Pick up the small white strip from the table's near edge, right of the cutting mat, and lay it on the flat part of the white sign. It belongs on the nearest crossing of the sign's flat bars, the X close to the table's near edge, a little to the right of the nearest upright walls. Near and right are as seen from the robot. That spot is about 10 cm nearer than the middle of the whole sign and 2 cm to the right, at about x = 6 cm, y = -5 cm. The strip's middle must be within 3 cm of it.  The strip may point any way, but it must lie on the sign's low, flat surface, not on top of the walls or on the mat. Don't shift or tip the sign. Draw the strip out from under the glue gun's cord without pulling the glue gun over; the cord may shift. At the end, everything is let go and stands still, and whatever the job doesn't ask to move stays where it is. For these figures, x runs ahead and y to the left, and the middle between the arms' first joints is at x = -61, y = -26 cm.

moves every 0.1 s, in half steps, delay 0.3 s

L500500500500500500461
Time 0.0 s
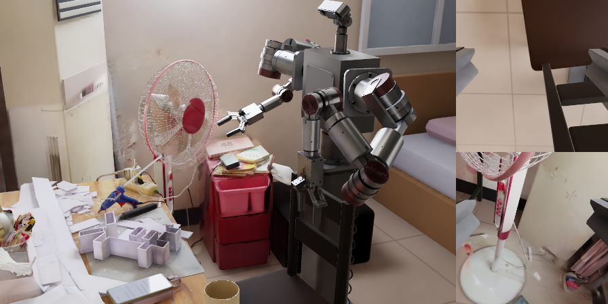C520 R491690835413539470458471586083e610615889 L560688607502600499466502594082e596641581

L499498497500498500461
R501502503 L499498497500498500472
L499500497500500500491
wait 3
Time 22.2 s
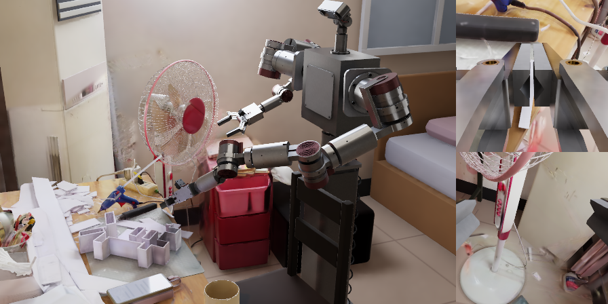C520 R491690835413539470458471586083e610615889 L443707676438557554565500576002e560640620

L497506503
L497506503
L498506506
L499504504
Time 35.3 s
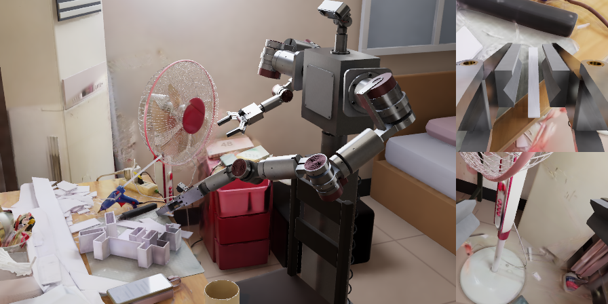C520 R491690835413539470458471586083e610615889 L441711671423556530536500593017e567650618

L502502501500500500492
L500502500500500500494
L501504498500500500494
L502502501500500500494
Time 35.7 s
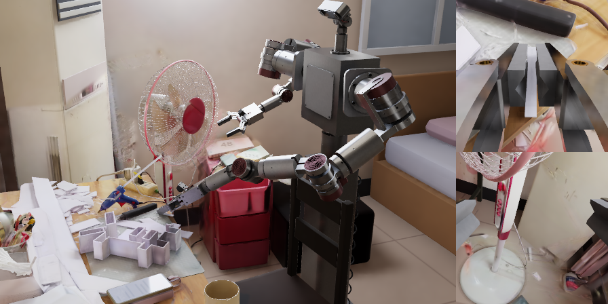C520 R491690835413539470458471586083e610615889 L441711672423557530536500593007e567650618

hold
hold
hold
hold
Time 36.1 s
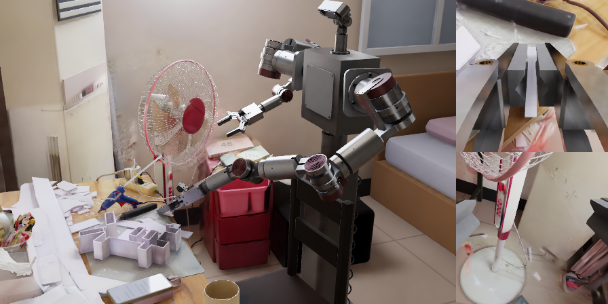C520 R491690835413539470458471586083e610615889 L441711672423556530536500593007e567650618

L501498498
L501492498
L501480492
L500472487
L500476477500496500494
L501484473500492500494
L504490472500492500494
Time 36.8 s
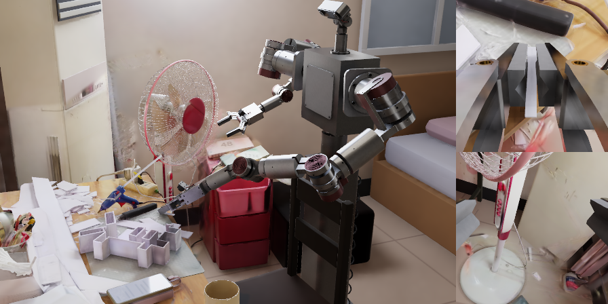C520 R491690835413539470458471586083e610615889 L442709671424557530536499593007e567649616

L504492472500492500494
L503494474500492500494
L503494474497494501494
L506496472497492501494
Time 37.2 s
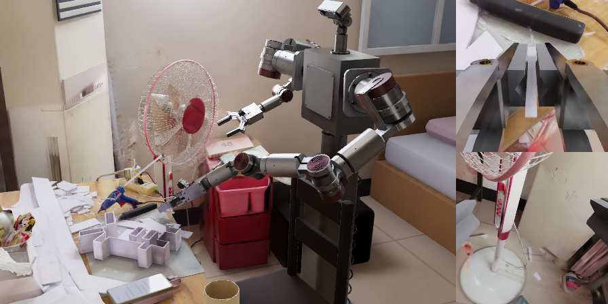C520 R491690835413539470458471586083e610615889 L442706665422557525531499595007e569649614

L505496470500490500494
L506498472500492500494
L504496472500492500494
L505496470500492500494
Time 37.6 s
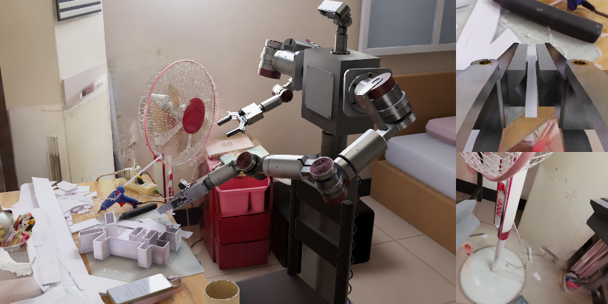C520 R491690835413539470458471586083e610615889 L443705660421557520525500597007e571651612

L506498470500492500494
L506502470500490500494
L506504472500490500494
L508506473500492500494
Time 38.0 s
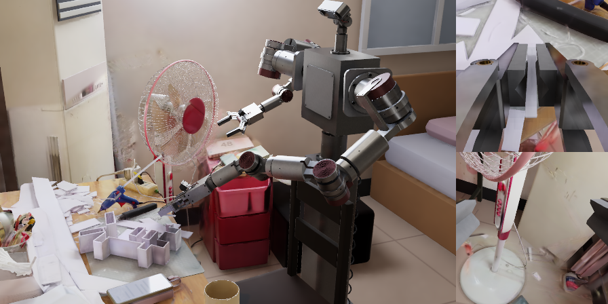C520 R491690835413539470458471586083e610615889 L444704654420557516519500598007e573652610

L507504475500492500494
L506502477500492500494
L504502482
L504504484498496499494
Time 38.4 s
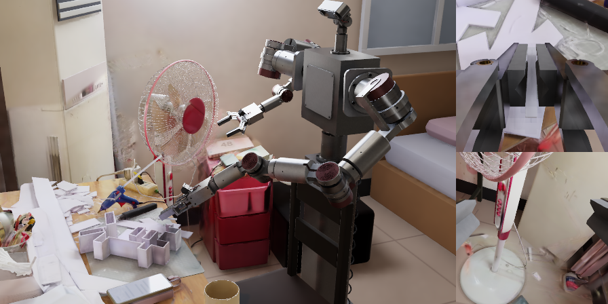C520 R491690835413539470458471586083e610615889 L445705648419557510512499599007e575653609

L504506484
L503506486499496502494
L503506486
L504506489500498500494
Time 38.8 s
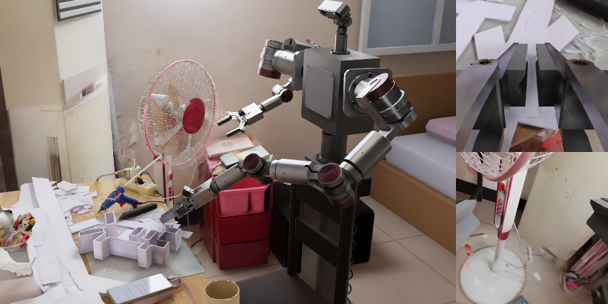C520 R491690835413539470458471586083e610615889 L446706645419558507509500600007e576654609

L503504492500496500494
L502504490
L503504492
L503502492500498500494
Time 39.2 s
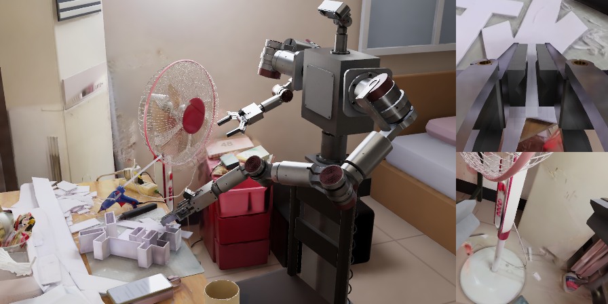C520 R491690835413539470458471586083e610615889 L447707642418557505506500600007e577655608

L502502494
L500502494
L499504496
L501504496
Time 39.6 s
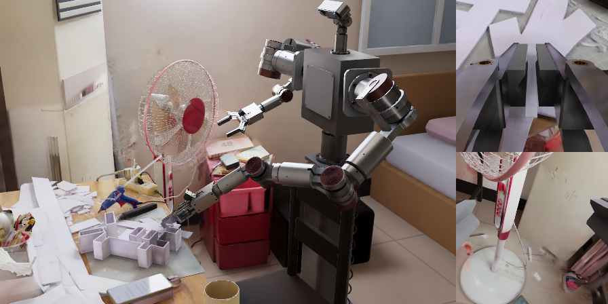C520 R491690835413539470458471586083e610615889 L447707641418557504505500600007e578656608

L501504498
L499504496
L501504498
L501504498
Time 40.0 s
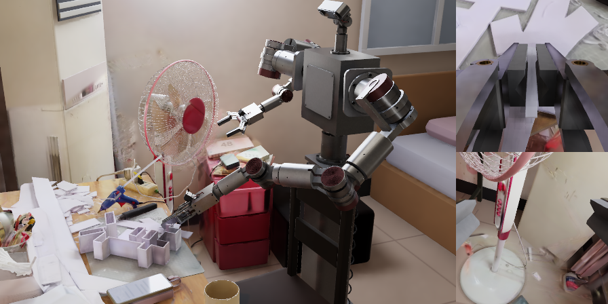C520 R491690835413539470458471586083e610615889 L448708641418557504505500600007e578656608

L501504498
L501502498
L499502497
L499504497
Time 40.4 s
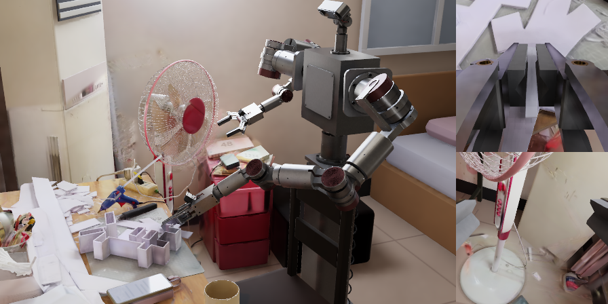C520 R491690835413539470458471586083e610615889 L448709640418557504505500600007e578656608

L501504498
L501504498
hold
hold
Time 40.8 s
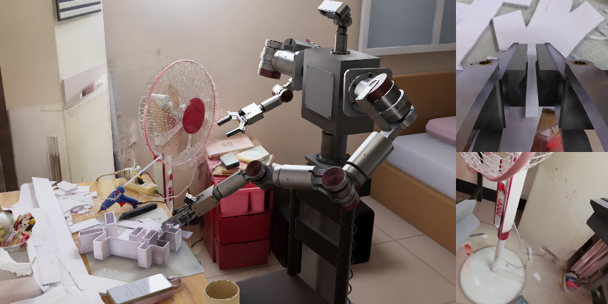C520 R491690835413539470458471586083e610615889 L448710640418557504505500600007e579656608

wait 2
L500500500500498500514
L500500500500498500513
L500498500500500500510
hold
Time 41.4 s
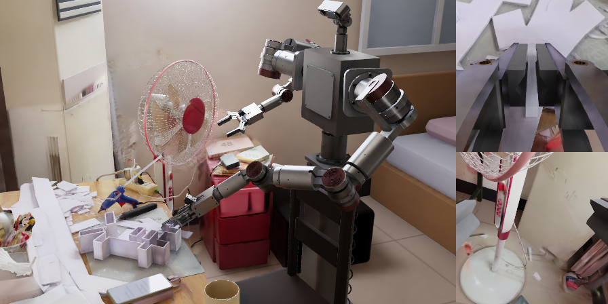C520 R491690835413539470458471586083e610615889 L448710639418557504505500600012e579657608

hold
hold
hold
L504492499
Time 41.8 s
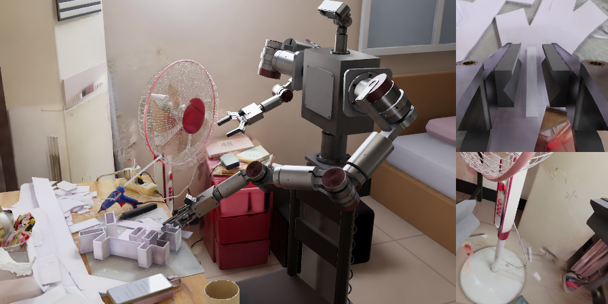C520 R491690835413539470458471586083e610615889 L448710639418557504505500600017e579656607

L511482500
L522464497
L534450495
L539440493
L543436494
L534446493
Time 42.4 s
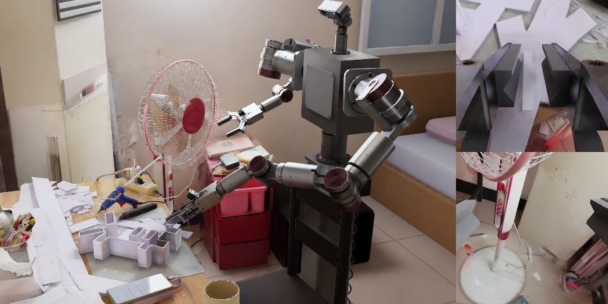C520 R491690835413539470458471586083e610615889 L452703640418557504505500600018e581655604

L525460494
L514480497
L503492499
L501500498
